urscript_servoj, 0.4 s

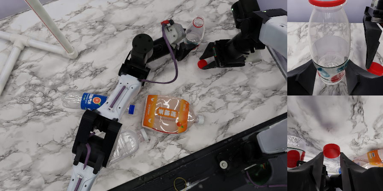R joints -15 100 63 -51 -15 90, 314 -306 56, 9 25 -96, -97 25 -2, 31. L joints -46 167 133 40 42 -3, 405 -294 74, 1 -100 6, -100 -1 0, 50. Camera 135 -3 777, 22 -10 -97, -41 -91 0
servoj([-0.2641, 1.7529, 1.0960, -0.8904, -0.2595, 1.5626]) # right
rq_move(167) # right
servoj([-0.8094, 2.9206, 2.3131, 0.7036, 0.7353, -0.0598]) # left
rq_move(112) # left

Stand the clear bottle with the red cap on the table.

servoj([-0.2508, 1.7575, 1.0608, -0.8635, -0.2052, 1.6026]) # right
rq_move(255) # right
servoj([-0.8052, 2.9346, 2.3326, 0.6885, 0.7489, -0.0531]) # left
rq_move(24) # left
